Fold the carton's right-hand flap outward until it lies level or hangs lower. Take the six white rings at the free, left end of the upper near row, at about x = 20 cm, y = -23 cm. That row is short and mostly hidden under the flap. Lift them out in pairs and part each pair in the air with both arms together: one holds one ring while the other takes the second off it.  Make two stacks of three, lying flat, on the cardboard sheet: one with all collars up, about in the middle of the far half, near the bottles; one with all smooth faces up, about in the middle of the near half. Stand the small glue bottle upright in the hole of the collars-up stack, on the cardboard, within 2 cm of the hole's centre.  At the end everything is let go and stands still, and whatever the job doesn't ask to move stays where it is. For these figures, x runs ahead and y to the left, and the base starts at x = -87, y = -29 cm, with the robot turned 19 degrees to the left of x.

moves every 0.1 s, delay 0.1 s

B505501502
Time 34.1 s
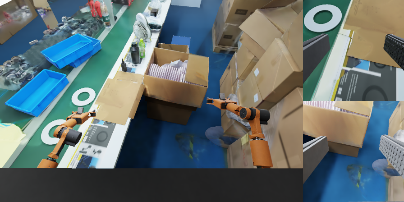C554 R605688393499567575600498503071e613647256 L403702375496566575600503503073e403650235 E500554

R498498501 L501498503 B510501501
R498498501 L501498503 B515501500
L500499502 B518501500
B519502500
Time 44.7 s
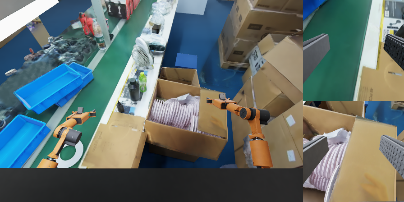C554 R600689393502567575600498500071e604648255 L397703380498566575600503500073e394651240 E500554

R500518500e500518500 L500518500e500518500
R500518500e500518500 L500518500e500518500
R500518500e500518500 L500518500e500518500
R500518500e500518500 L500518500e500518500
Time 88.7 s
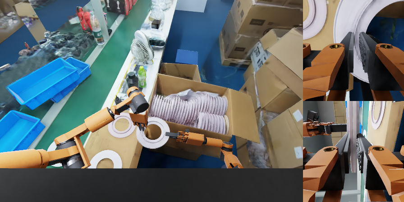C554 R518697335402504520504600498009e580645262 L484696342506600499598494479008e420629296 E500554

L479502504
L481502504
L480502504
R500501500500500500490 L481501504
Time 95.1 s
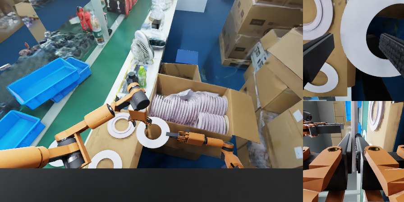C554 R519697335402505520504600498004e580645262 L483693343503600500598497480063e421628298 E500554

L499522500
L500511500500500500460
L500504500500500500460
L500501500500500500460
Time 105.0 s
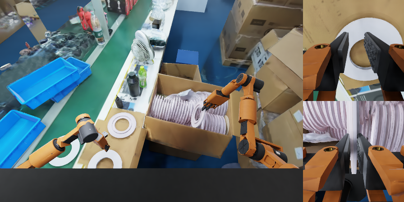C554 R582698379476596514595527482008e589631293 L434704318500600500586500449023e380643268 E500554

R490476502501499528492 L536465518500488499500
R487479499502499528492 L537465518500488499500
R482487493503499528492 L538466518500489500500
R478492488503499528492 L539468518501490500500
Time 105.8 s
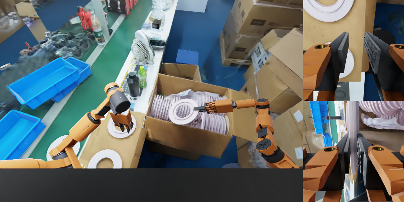C554 R563689370412544517543590491008e602631289 L466679333500600500598500478023e417635288 E500554

R451512460503501521492 L538491518e520477525
R450511460502500517492 L533495516e511477524
R448509459502500513492 L522500512
R450509460501500509492 L517503509
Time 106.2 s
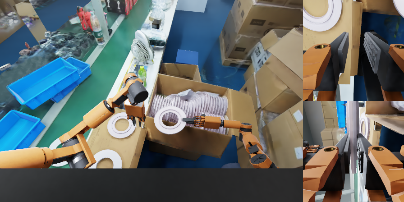C554 R542693353403516520516599496008e596639278 L480676341500600500598500481023e426627297 E500554

R450508461501500507492 L509510504
R454508463501500506492 L503514501e491499505
R465505472501500505492 L501509500e489498507
R477504482500500504492 L498503500
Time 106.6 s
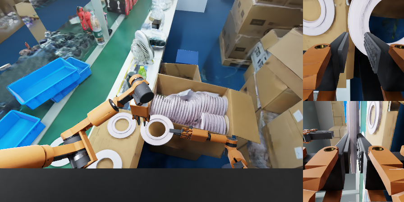C554 R523697338402506520506600498008e582644266 L484680342500600500598499480023e427625299 E500554

R490502492
R498501498
hold
hold
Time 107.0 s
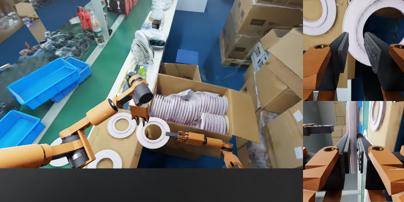C554 R519697335402504520504600498008e579645264 L484680342500600500598500480023e426625300 E500554

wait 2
L501511500
L501522500500500499500
L501531499500500498500
L501537500500500498500
L500529500
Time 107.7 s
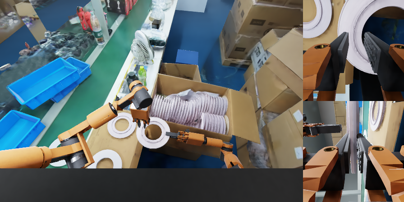C554 R519697335402504520504600498008e579645264 L485689342503600500598497481023e424627298 E500554

L500519499
L500510500500500500477
L500503500500500500477
L500500500500501500487
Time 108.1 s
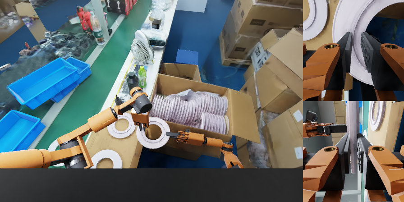C554 R519697335402504520504600498008e579645264 L485696342503600500598497481011e423629296 E500554

L500500500500501500493
L500501500500500500493
L500501500500500499493
R500500500500500500508 L497499501
L493499501
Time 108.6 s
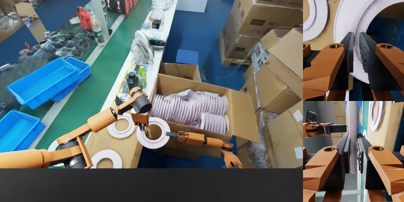C554 R519697335402504520504600498008e579645264 L485696342504600500598497480008e423629296 E500554

L488499502
L483500504
L480501504
L478501505
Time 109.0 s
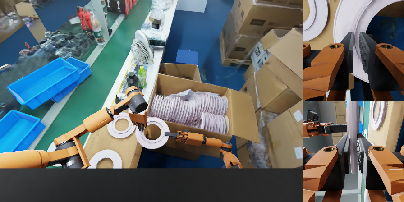C554 R518697335402503519503600498009e579645264 L482696342506600499597494479008e419630295 E500554

L479502505
L479502505
R500501500500500499490 L479501504
L480500504
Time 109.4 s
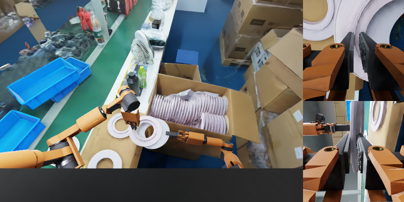C554 R519697335402504520504600498006e579645264 L472697345503600500598497480008e412631295 E500554

L466500507500500501493
L453501509
L443501511500499502493
L439500512
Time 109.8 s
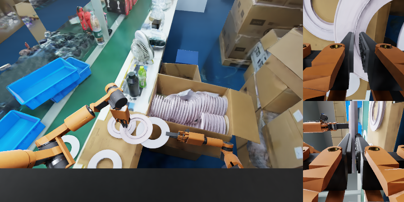C554 R519697335402504520504600498004e579645264 L456697348502600500598498480008e402631295 E500554

L444503514
L452507514501500501493
L468520519
L480532525
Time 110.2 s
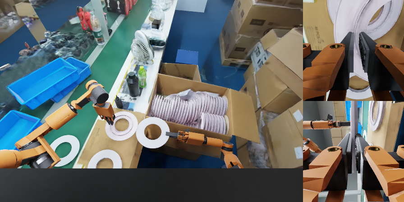C554 R519697335402504520504600498004e579645264 L435699354501600500598499480008e388630295 E500554

L491538528
L496541530
L499531523
L500520516e517495509
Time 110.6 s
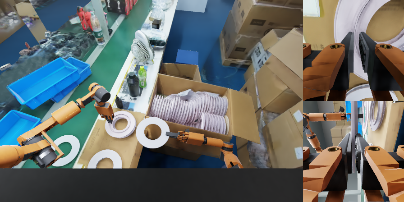C554 R519697335402504520504600498004e579645263 L430715364500600500598500480008e391627298 E500554

L501509508e511498504
L502502502
hold
hold
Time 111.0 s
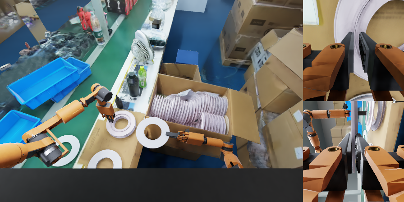C554 R519697335402504520504600498004e579645263 L430719367500600500598500480008e394626300 E500554

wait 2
L500506500
L499513500
L499513500
L500510500
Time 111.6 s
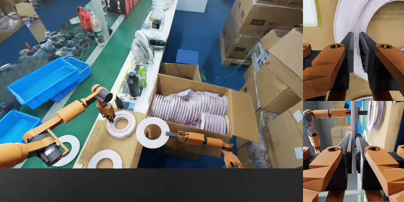C554 R519697335402504520504600498004e579645263 L430721368500600500598500480008e395626300 E500554

L501505500500500500515
L501501500500500500515
L501500500500500500514
hold
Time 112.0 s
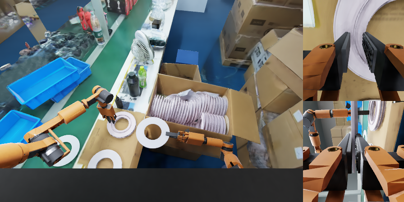C554 R519697335402504520504600498004e579645263 L430723368500600500598500480019e395626300 E500554

hold
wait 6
L500492500
L500483500
L510472498500500500540
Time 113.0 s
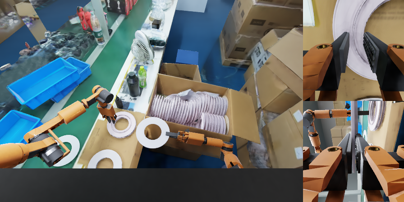C554 R519697335402504520504600498004e579645263 L431721368500600500598500480021e395626300 E500554

L519463496500500500540
L528456495500500500532
L533452494500500500513
L536452493
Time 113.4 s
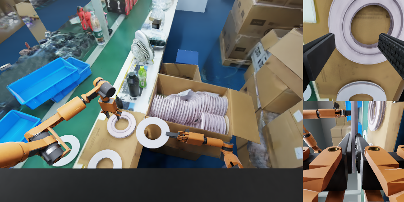C554 R519697335402504520504600498004e579645263 L439705366500600500598500481061e397625301 E500554

L537453491
L541459485
L545465480
L548476473
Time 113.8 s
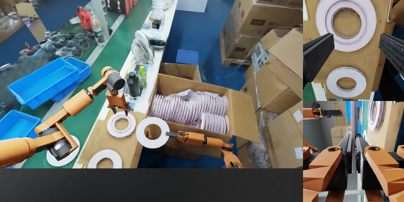C554 R519697335402504520504600498004e579645263 L455686361500600500598500481063e406623304 E500554

L549483468
L545490467
L542493469
L531499477
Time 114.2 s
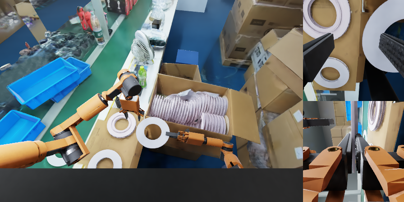C554 R519697335402504520504600498004e579645263 L474679348500600500598500481063e419624302 E500554

L522504484
L510511492e501501500
L503517497e495501501
L499511500
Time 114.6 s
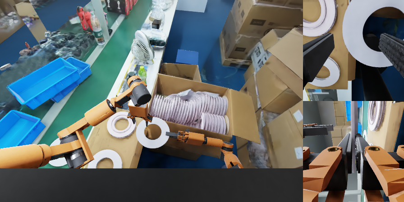C554 R519697335402504520504600498004e579645263 L483682342501600500598499480063e424625300 E500554

L500503500
hold
hold
L499512500
L498522500499500499500
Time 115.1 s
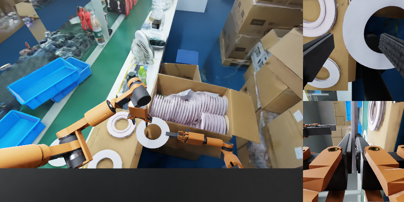C554 R519697335402504520504600498004e579645263 L483684343501600501598499480063e423626299 E500554

L496531500499500498500
L496537500499500497500
L498531499
L499523499
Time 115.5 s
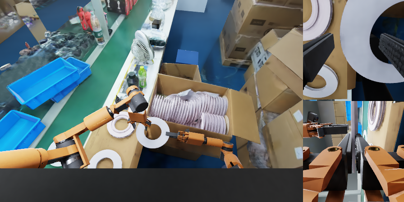C554 R519697335402504520504600498004e579645263 L481697342504600499598496480063e420629297 E500554

L500511500500500500460
L500503500500500500460
L500501500500500500460
L500500500500500500460
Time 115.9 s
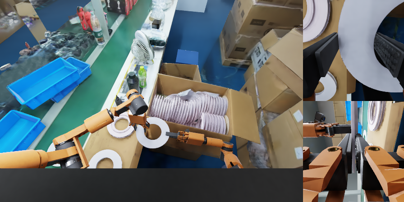C554 R519697335402504520504600498004e579645263 L482701343504600499598496480049e419630295 E500554

L500500500500500500460
L500500500500500500460
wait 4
R501500500500500500516
R500500500500500500516
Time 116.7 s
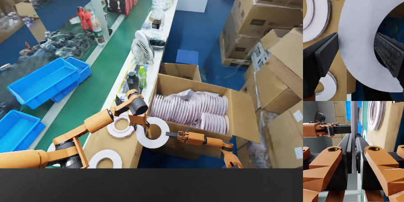C554 R519697335402504520504600498004e579645263 L482701343504600499598496480049e419630295 E500554

R500500500500500500514
R501501500500500500506
hold
hold
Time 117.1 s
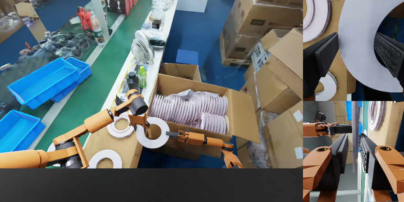C554 R519697335402504520504600498016e579645263 L482701343504600499598496480049e419630295 E500554

hold
R508500498
R516501496
R532499494499500497540 L490500499
R544497492499500494540 L480501498
R546494491498500486533 L463504491500503501490
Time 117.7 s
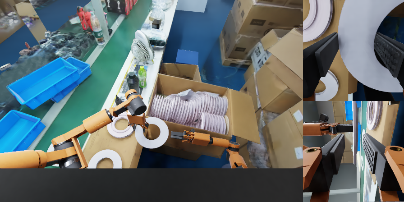C554 R529696333402507520507600498036e581645262 L479701342504600499598496480049e416631294 E500554

R544491491496500479514 L451505485500507501490
R539489490496500478505 L444511475500514501490e452520473
R537490491497499479500 L443516468501519501490e450520466
R527493494498499484500 L443518465501521502490
